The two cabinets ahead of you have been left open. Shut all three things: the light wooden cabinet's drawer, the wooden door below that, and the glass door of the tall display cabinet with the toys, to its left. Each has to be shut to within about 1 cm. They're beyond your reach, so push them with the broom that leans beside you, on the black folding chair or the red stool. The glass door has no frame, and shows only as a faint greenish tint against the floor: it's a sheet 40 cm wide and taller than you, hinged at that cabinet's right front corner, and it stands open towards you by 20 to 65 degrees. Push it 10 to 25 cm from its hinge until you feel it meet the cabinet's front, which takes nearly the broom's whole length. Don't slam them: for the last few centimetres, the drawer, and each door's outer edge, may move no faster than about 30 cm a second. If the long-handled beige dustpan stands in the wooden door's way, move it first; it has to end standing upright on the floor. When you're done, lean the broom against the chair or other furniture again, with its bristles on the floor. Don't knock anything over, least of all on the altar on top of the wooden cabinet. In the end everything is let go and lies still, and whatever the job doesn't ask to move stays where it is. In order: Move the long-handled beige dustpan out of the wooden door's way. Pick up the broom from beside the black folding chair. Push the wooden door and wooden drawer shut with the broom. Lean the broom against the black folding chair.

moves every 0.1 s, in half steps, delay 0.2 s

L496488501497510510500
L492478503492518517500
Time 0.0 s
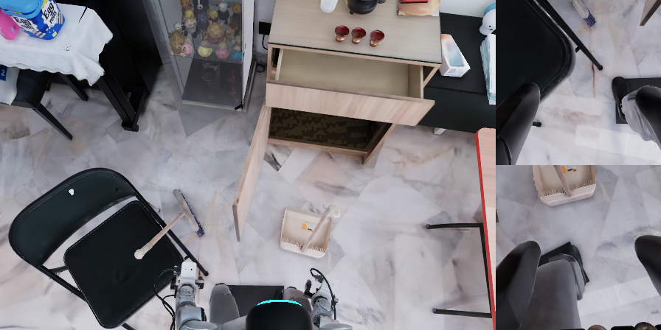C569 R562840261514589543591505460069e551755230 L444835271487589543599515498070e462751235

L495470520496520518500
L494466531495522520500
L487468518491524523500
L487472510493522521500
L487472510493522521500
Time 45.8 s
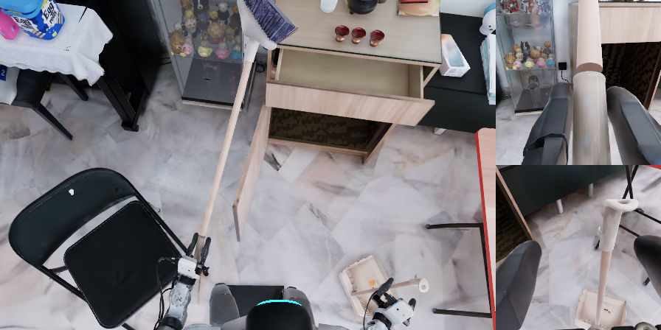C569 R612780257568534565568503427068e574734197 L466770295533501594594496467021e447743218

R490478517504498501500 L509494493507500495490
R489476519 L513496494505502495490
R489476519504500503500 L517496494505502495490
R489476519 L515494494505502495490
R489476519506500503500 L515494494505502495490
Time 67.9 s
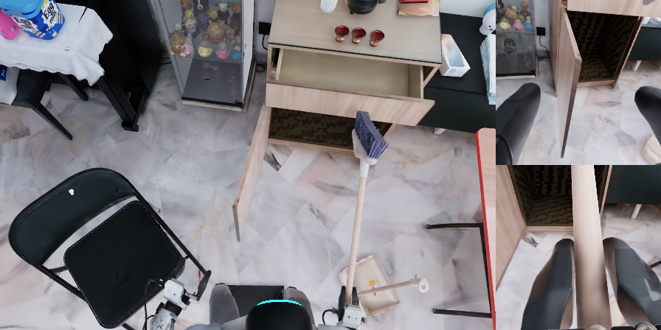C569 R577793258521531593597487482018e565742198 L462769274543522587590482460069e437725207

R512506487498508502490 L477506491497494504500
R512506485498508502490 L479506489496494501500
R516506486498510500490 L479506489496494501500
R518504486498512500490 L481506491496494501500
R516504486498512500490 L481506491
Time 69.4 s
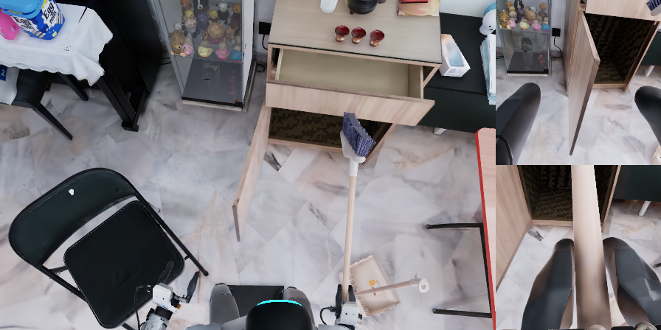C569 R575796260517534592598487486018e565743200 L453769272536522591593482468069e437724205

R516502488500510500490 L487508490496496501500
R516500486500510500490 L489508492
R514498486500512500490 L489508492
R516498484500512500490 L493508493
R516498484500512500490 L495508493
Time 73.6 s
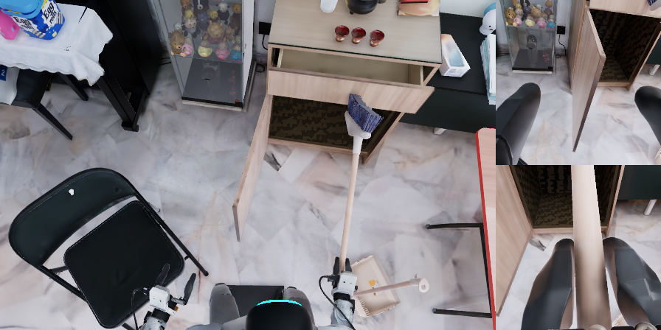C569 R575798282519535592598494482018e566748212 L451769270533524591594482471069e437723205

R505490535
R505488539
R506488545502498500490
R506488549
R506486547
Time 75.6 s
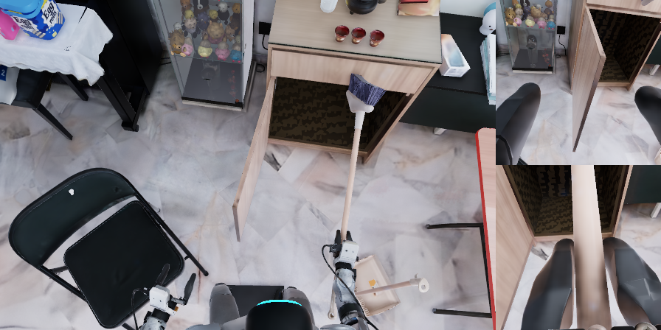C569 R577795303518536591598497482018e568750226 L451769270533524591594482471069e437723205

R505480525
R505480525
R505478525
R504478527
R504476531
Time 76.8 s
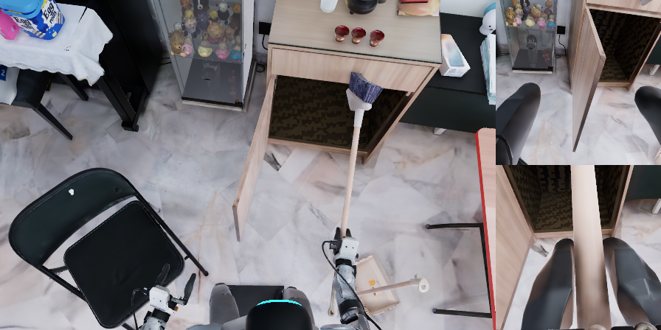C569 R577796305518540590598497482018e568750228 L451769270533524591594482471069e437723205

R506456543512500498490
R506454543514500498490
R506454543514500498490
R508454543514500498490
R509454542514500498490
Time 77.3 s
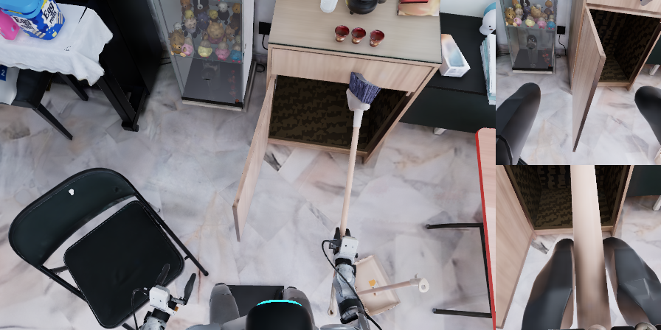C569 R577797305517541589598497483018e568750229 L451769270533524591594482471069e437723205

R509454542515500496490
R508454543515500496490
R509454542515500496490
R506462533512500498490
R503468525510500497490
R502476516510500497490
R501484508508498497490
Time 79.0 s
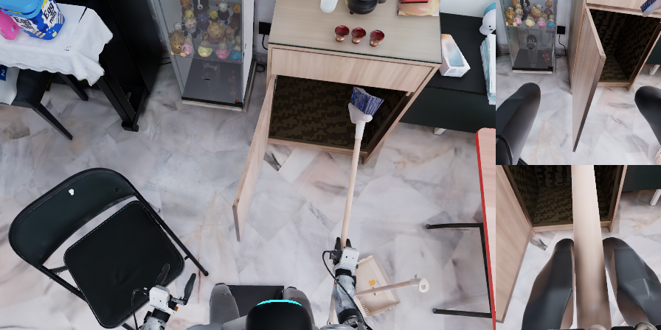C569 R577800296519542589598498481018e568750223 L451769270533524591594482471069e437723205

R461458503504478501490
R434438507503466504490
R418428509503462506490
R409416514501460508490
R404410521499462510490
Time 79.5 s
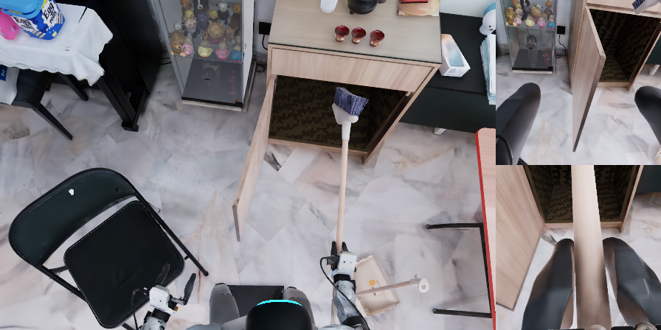C569 R571795293507542591600499492018e572747218 L451769270533524591594482471069e437723205

R399408531492464511490
R394410536488464513490
R417434531491472509490
R441460518493482505490
R464476513496490503490
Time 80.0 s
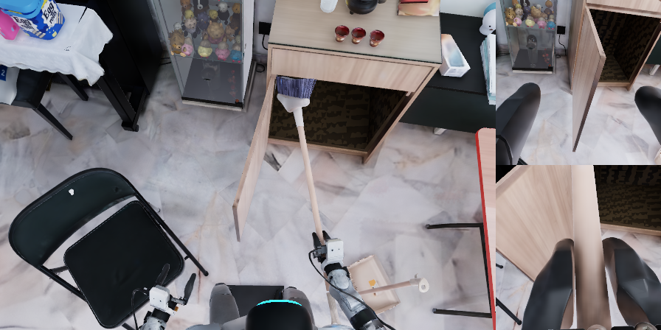C569 R552777299480546587598508518018e580740220 L451769270533524591594482471069e437723205

R472478516496492501490
R469474518498490502490
R465472518500488502490
R467472518500490502490
R472474516500492500490
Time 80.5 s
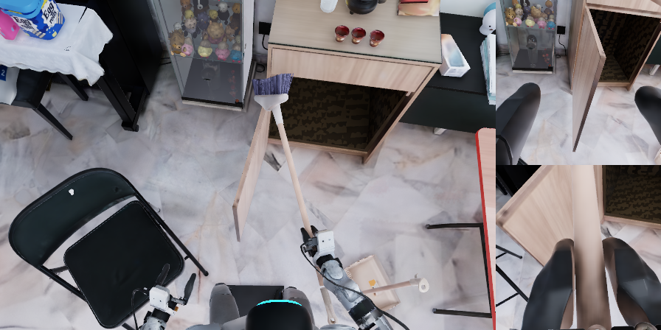C569 R543773301472550582596513525018e581739226 L451769270533524591594482471069e437723205

R470476516498492502490
R466478516498492502490
R463478517498492502490
R463478517498490502490
R463478517498490502490
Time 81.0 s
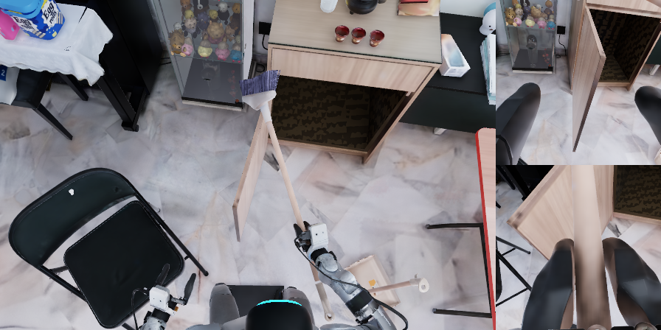C569 R537771303468553579595515528018e580740232 L451769270533524591594482471069e437723205

R465480518497492504490
R467482518496494501490
R471482518496494501490
R469482518496492501490
R467484518496492501490
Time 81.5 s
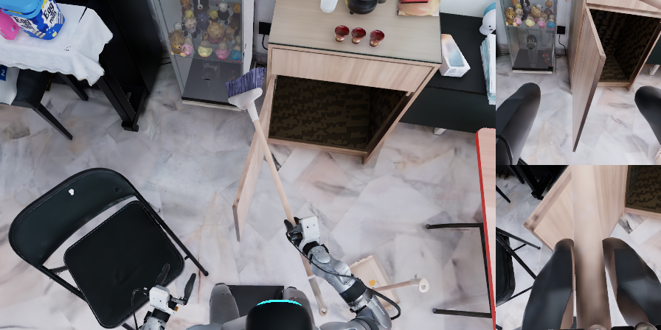C569 R530769306464556574593519531018e577741238 L451769270533524591594482471069e437723205

R465484520496494501490
R465484518496494501490
R467482518496494501490
R467482518498492502490
R465482520498492502490
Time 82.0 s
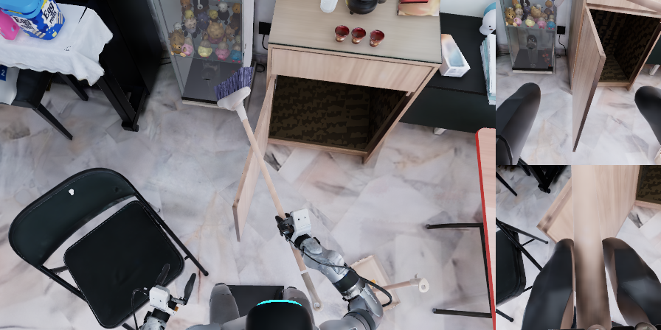C569 R523768309460560569592523532018e573742245 L451769270533524591594482471069e437723205

R465482518498492502490
R465480518496494499490
R466482516494494499490
R464482513494494501490
R464482513494494501490
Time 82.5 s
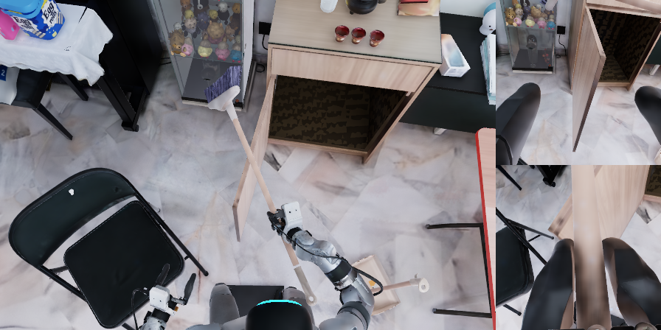C569 R517767312458563565591526533018e569742251 L451769270533524591594482471069e437723205

R464482513496494501490
R464480515496494501490
R462480513496492501490
R462480513496492499490
R462482509496494499490
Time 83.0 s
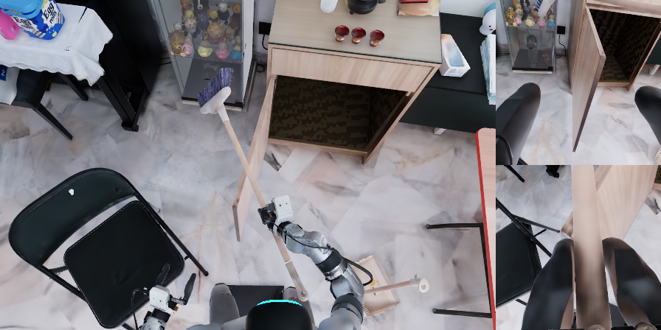C569 R510767314457568560590529532018e563741257 L451769270533524591594482471069e437723205

R461484507494494499490
R461484505494494499490
R461484505494494499490
R459482503494494501490
R459482505494494499490
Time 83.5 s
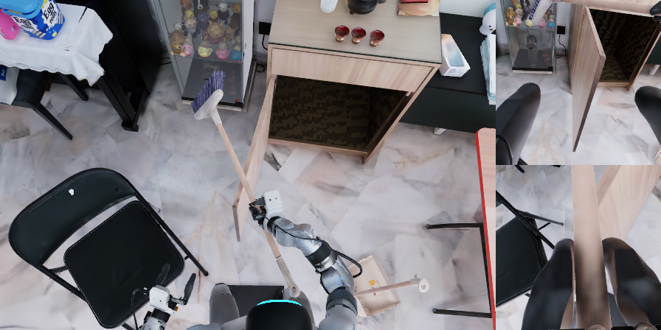C569 R503767315457572554590531530018e557739262 L451769270533524591594482471069e437723205

R459482505494492499490
R467482504496492499490
R468488498494492499490
R465490493492492499490
R461492491490492497490
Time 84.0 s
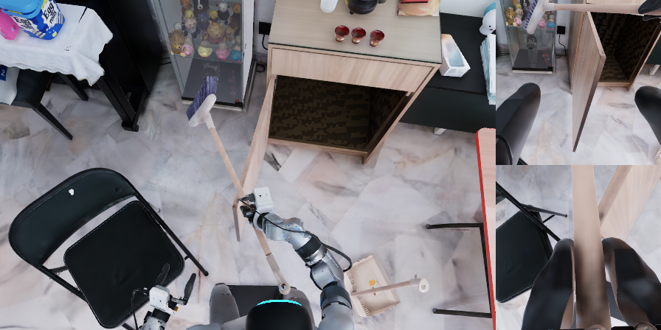C569 R497768315457577548590533527018e550737265 L451769270533524591594482471069e437723205

R459492488490492497490
R461494491490492497490
R465492491492492497490
R475496491494492497490
R482498487494492497490
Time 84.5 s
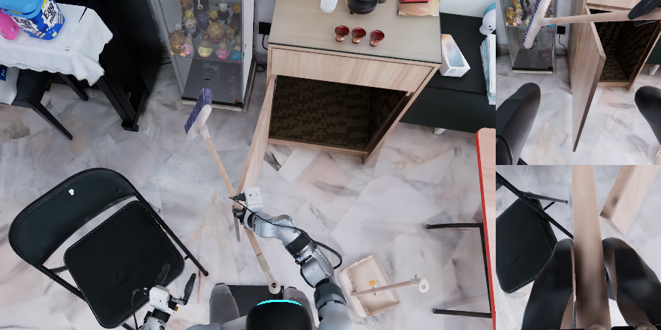C569 R491770313460582540591534523018e544735267 L451769270533524591594482471069e437723205

R483498488496492497490
R482498487496490497490
R482494487498490498490
R482494487498490498490
R481492489498490500490
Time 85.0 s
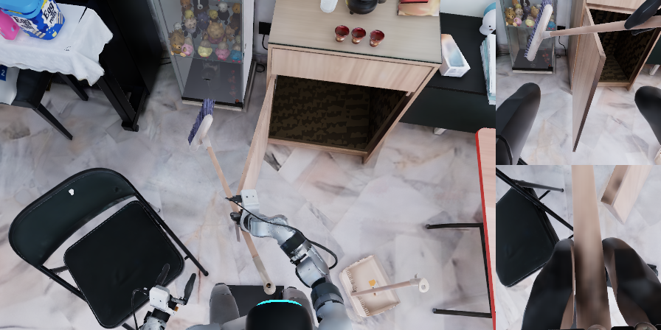C569 R490774310463586534593533519018e541734267 L451769270533524591594482471069e437723205

R483494492498488500490
R485492492500488500490e482496500
R483486494502488500490e482498500
R483484494502488500490
R490488499502492498490
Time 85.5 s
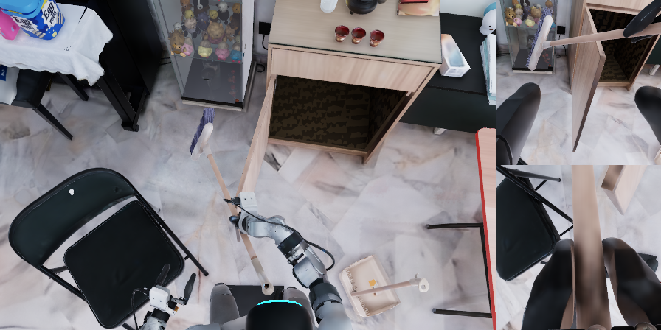C569 R488776308463589528593533518018e539735267 L451769270533524591594482471069e437723205

R494490499502492498490
R488488496504490501490
R485488494504488501490
R485490494502490500490
R487490494502490498490
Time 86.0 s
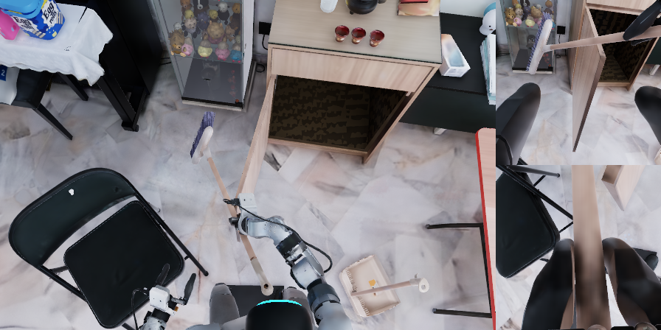C569 R489778307464590526593532517018e538735266 L451769270533524591594482471069e437723205

R487490492502490498490
R487488494502488500490
R487490494502488500490
R487492492502488500490
R486486496504488501490
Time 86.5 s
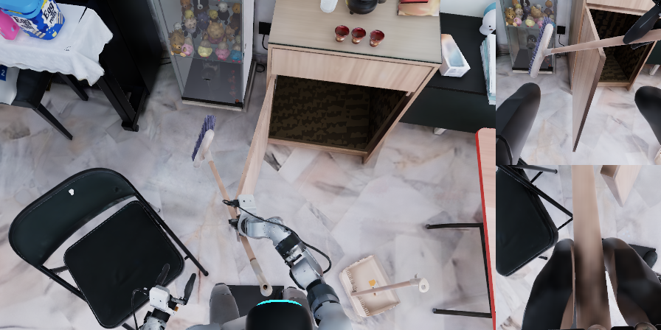C569 R489779306465591525594531516018e537735266 L451769270533524591594482471069e437723205

R484484498504490501490
R484484498504490501490
R486482498504490501490
R488480500506490501490
R486480502506490501490
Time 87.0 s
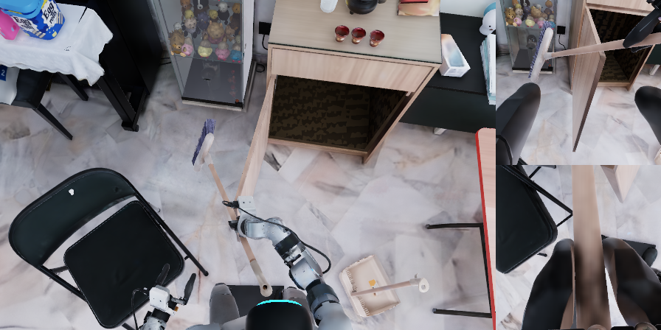C569 R489780305466591523594531516018e537735266 L451769270533524591594482471069e437723205

R486482500506490503490
R490490501504494503490
R498496500
hold
hold
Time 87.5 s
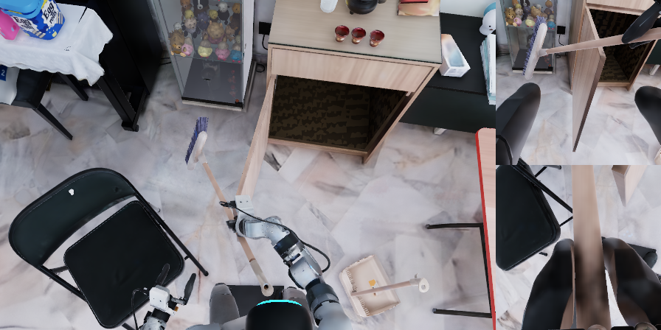C569 R487778305464590523593532521018e537735266 L451769270533524591594482471069e437723205

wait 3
R509504507498504500490
R518508513496510499490
R524510515494512499490
R529516512497512496490
R531520506497510494490
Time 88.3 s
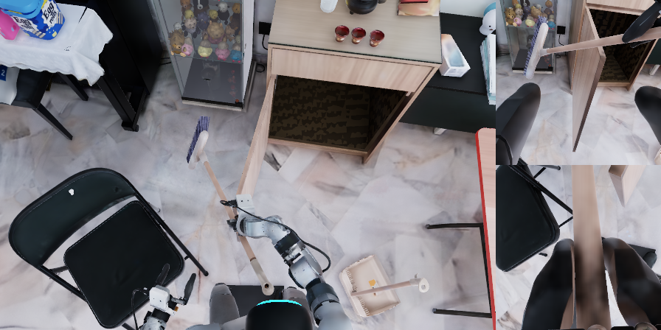C569 R488778306465591523593531519018e537734266 L451769270533524591594482471069e437723205

R528522500499508494490
R529522498499504492490
R530520500501502492490
R532518500501502492490
R538524499499502490490
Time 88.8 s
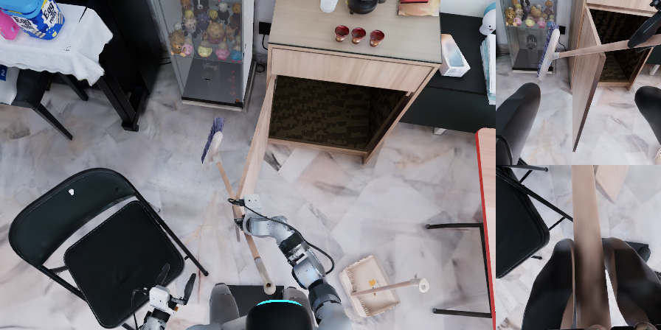C569 R494782307469592524595528513018e539736266 L451769270533524591594482471069e437723205

R541526497498504488490
R549532496498504486490
R557536496498504484490
R565540495496502481490
R563540494496504481490
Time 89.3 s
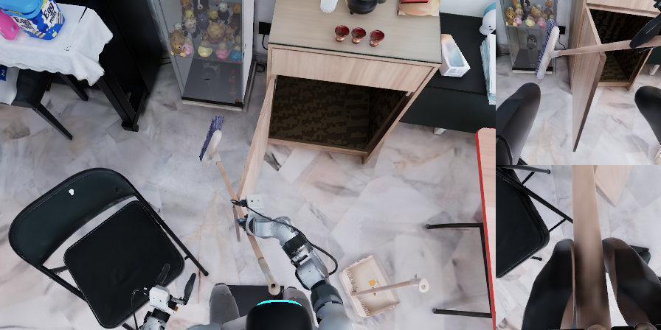C569 R495782307467591525594530516018e542737265 L451769270533524591594482471069e437723205

R566542491494504481490
R566544489494502483490
R569546485494500483490
R569546483494498483490
R569544481494498483490
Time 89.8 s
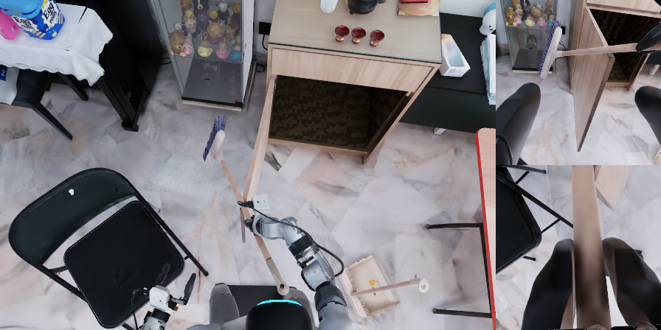C569 R501784307468591526594528519018e546738265 L451769270533524591594482471069e437723205

R567544481494498483490
R567544481494498483490
R567542483494498485490
R567540483494500485490
R567538485494500485490
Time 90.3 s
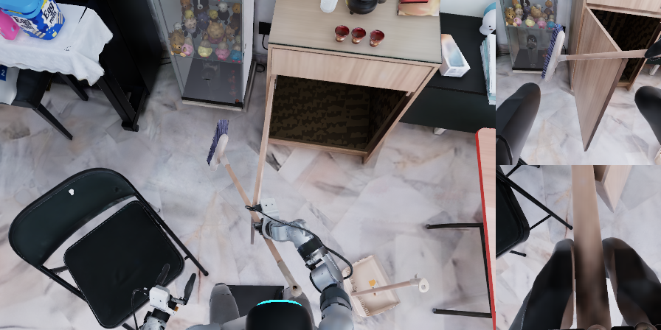C569 R508788306468591525594526524018e551739263 L451769270533524591594482471069e437723205

R567536485496500485490
R567536485496500485490
R554532487496502485490
R549520498499504490490
R549512509503504492490
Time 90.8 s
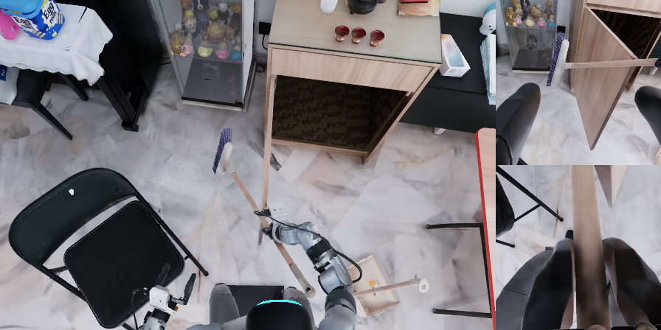C569 R516793302471593521593522529018e556739261 L451769270533524591594482471069e437723205

R557514508505504491490
R561516508506504489490
R563518509506506487490
R563518509504506486490
R553514511504508488490
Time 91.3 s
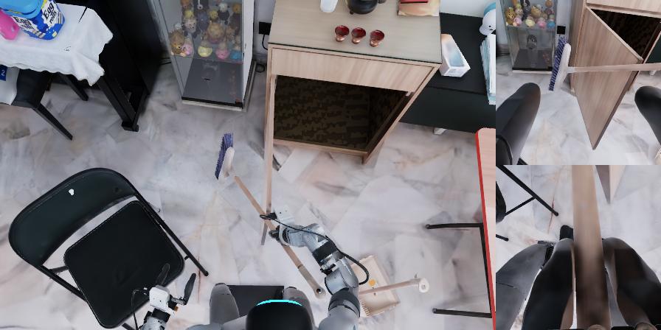C569 R522794301471593520592522533018e560739260 L451769270533524591594482471069e437723205

R555512511506506489490
R559510512505506491490
R565512513506506489490
R567512513506506489490
R567512513508506487490
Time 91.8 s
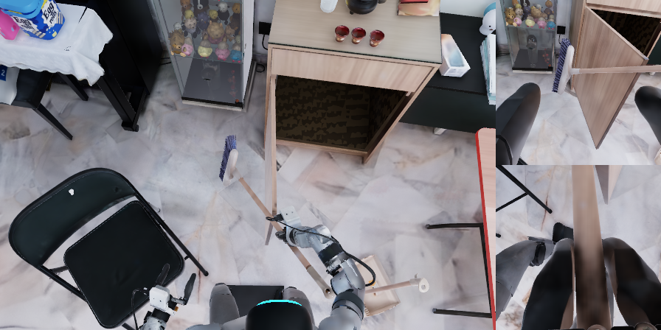C569 R527796300472594520591520536018e564738259 L451769270533524591594482471069e437723205

R569512513508506487490
R559510514508508489490
R558508516508508489490
R560506516508508489490
R566504517508506489490
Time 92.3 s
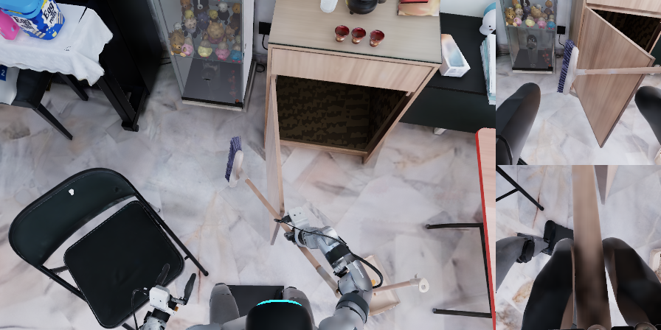C569 R534797300474594521591517538018e568737258 L451769270533524591594482471069e437723205

R568504517508506487490
R570506517508506487490
R570506517510506487490
R562504518508508489490
R562502518510508489490
